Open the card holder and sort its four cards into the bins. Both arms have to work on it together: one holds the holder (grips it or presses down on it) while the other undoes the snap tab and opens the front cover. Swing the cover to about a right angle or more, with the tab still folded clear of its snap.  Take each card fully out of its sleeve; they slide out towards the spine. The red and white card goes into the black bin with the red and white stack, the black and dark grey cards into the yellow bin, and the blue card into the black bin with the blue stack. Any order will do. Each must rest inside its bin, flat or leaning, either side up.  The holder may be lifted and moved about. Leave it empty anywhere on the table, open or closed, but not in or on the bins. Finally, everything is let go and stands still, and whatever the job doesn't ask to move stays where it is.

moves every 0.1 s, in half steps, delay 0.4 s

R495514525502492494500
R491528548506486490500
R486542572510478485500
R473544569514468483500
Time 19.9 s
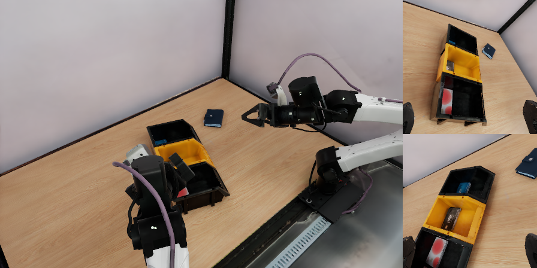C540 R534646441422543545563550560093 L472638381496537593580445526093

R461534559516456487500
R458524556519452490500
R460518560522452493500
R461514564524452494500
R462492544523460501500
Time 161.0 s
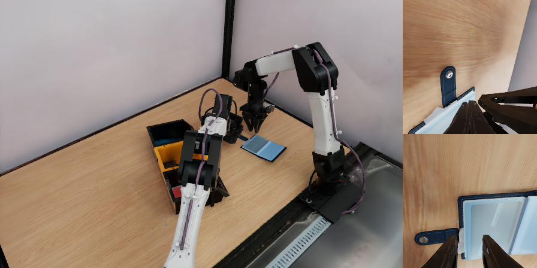C540 R546693480503598482575486436021 L533690480549564559539423550000

R503534497 L509590489488504505500
R503534497 L509580489492504504500
R504534495 L508570491495504503500
R504526495 L508566488
R504520495 L506570484
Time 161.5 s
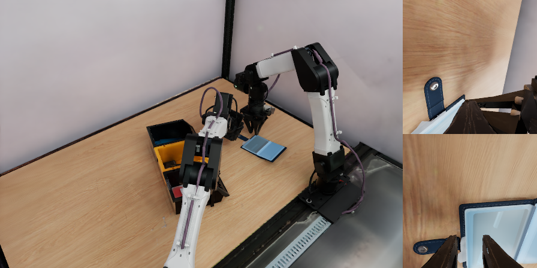C540 R547696481502599484575488435021 L534692484550562561539422548000

R504516495 L506564484
R505514494 L506558484
R505514494 L506552481
R506512492 L502558476495504503500
R504508495 L502562470489502504500
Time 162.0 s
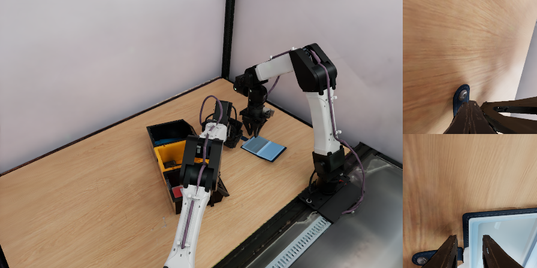C540 R546699481502599484575488435021 L534700482550562560539422549000

R504508495 L500566466485502506500
R504506495 L499570465481502507500
R504506495 L497576461479502509500
R504506495 L497582458478502507500
R504506495 L497580458478502507500
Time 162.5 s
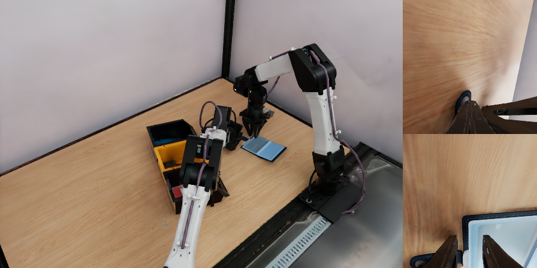C540 R547700481502599484575488436021 L534700484551557564537418543000

R504506495 L497580458475502508500
R504506495 L497580458474502509500
R504506495 L497580458473502511500
R504506495 L497580458473502511500
R504506495 L497580458471502509500
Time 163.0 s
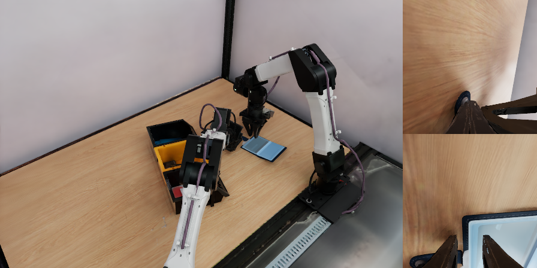C540 R547700481502599484576488436021 L534700484552554566537416540000

R504506495 L497582458471502509500
R504506495 L497580458471502509500
R514504486494500492500 L497580458473502511500
R525500477492500488500 L497580458473502511500
R536498467487500484500 L497580458473502511500
R545496459483500480500 L497580458471502509500
R546490458484500481500 L497580458471502509500
R547484456484500481500 L497578458474502509500
R541478464487500484500 L497576461474502509500
R538474467490500484500 L497576461474502509500
R537470469490500484500 L497576461474502509500
R538466467490500484500 L497576461474502509500
R538460467490500484500 L498576459472502508500
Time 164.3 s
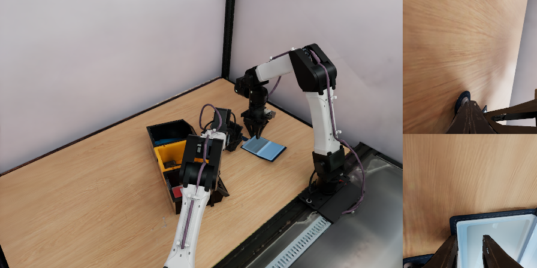C540 R548700479504598481575484436021 L534700484552554566537416539000

R540456466490500484500 L498576459472502508500
R541452464490500484500 L498576459472502508500
R544448464490500484500 L497576461474502509500
R545444462492500485500 L497576461474502509500
R545442462493498486500 L494576461474502509500
R549442460493498486500 L493576462474500509500
R552444457492498485500 L493576462474500509500
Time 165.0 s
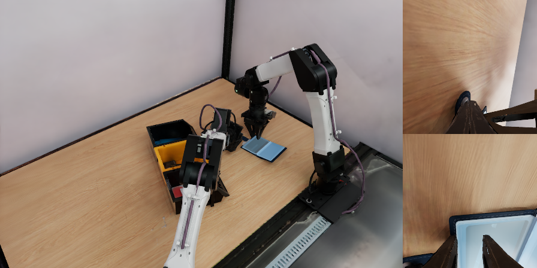C540 R549699478504598480575483436021 L535700484553554566537416539000

R556446453490500484506 L493576462474500509500
R562446448489500482506 L491576464474500509500
R576444436487498481509 L491576464474500509500
R586440426487496481505 L490576463474500509500
R602460411486496480500 L489576464474500509500
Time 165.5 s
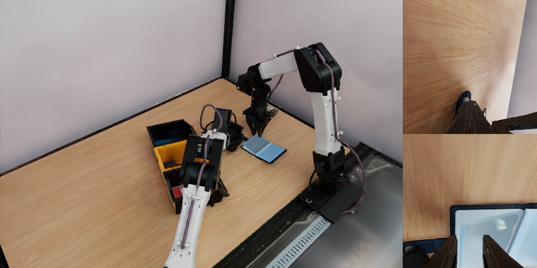C540 R550695478503598482575486436023 L535700483553554566537416539000

R613482401484498479500 L487576466474498509500
R607500405481498476500 L484576466473498511500
R569514443495496488500 L483576467474498509500
R530522483513494503500 L484576466474498509500
R495504503529488512500 L483574467474498509500
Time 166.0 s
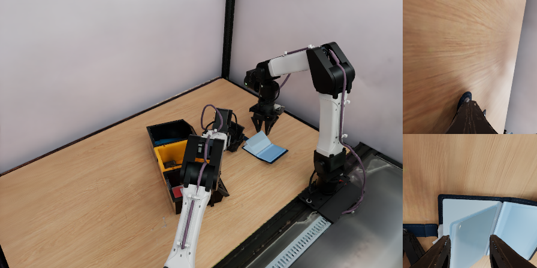C540 R560691469504598480575484436033 L536700483554553565537415539000

R465480520543482518500 L484576466474498509500
R443458530550478521500 L483576467473498511500
R433448530552476523500 L483574467474498509500
R452458525537438521515 L483574467473498511500
R472468524525400516515 L483574467474498509500
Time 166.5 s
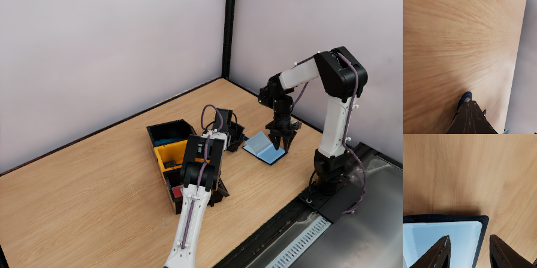C540 R569696458508597476576479438033 L536700483554553565537415539000

R488480521516364509522 L483574467474498509500
R493482518513342506512 L484576466473498511500
R491482516513332506519 L484576466473498511500
R493482515512326508512 L483576467474498509500
R484482518518360510527 L483574467474498509500
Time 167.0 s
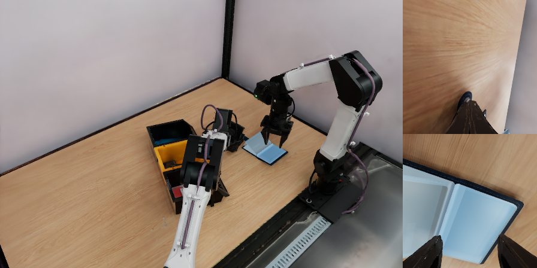C540 R561692460500600493595498470051 L536700483554553565537415539000

R479482519524396512520 L483576467473498511500
R473482522528432516513 L483576467473498511500
R468478525530450520500 L483574467474498509500
R463476529532460522500 L483574467474498509500
R460476532532462524500 L483576467474498509500
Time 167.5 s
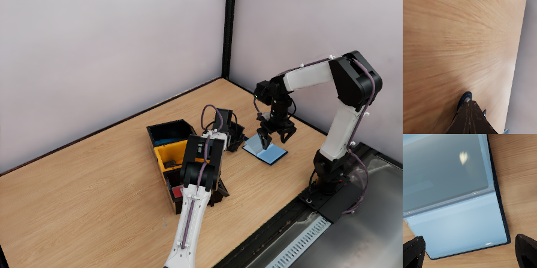C540 R562693460501600494585502552088 L536700483554553565537415539000

R464476527527472520500 L484574466474498509500
R467474524523480517500 L483574467473498511500
R471472522517488514500 L483574467474498509500
R473474519514492512500 L483576467474498509500
R476474516512496510500 L484574466474498509500
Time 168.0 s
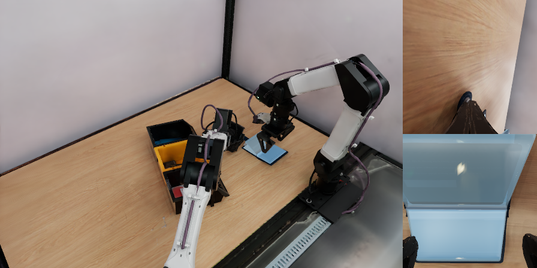C540 R560694462494600504570502571089 L536700483554553565537415539000

R477474515512496510500 L483576467473498511500
R478476513512498510500 L483576467474498509500
R481480513509498508500 L483574467474498509500
R488486511506500505500 L483574467474498509500
R494494508 L483576467474498509500
